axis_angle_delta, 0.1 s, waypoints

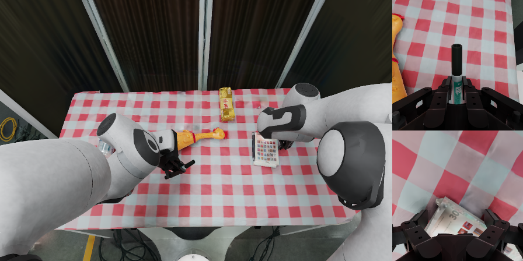R 547 -335 9, -1 1 -100, -88 -48 1, 85. L 375 51 114, -2 -50 -86, -99 -12 10, 15. Camera 106 -9 867, 49 1 -87, 2 -100 0

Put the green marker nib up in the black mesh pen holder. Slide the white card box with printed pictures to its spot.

right position: -3.9 2.9 0.0; rotation: 0.90 0.23 0.36 0.2; gripper: 8.5
left position: 0.0 3.1 1.7; rotation: -0.98 -0.18 -0.11 13.1; gripper: 0.0
